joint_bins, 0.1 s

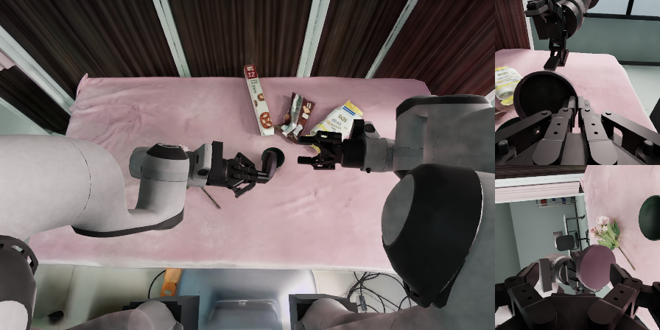R joints 9 11 -34 -141 76 85 -101, 437 -180 221, 17 97 -15, -15 -12 -98, 85. L joints 19 6 -37 -148 -94 119 103, 379 -78 180, -2 -94 -34, -100 0 4, 4. Camera 119 -53 857, 40 2 -91, -2 -100 -3

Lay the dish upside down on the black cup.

127 130 129 128 128 124 123 255 130 132 129 130 128 123 131 1
